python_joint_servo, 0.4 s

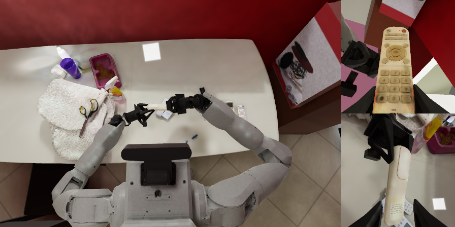R joints -32 -53 46 122 -12 -29 52, 459 -38 287, 15 72 -67, 94 11 32, 38. L joints -1 39 -28 -104 -119 -1 -46, 465 54 236, 30 -92 24, 89 19 -41, 44. Camera 79 -27 1302, 31 -2 -95, -2 -100 1
right.servo_j([-0.560, -0.925, 0.809, 2.136, -0.201, -0.499, 0.900])
right.gripper.move(0.038)
left.servo_j([-0.015, 0.678, -0.486, -1.812, -2.076, -0.017, -0.805])
left.gripper.move(0.044)

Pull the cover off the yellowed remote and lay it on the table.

right.servo_j([-0.796, -0.738, 0.961, 2.025, -0.144, -0.792, 1.132])
right.gripper.move(0.037)
left.servo_j([0.065, 0.776, -0.559, -1.795, -2.160, 0.192, -0.854])
left.gripper.move(0.000)
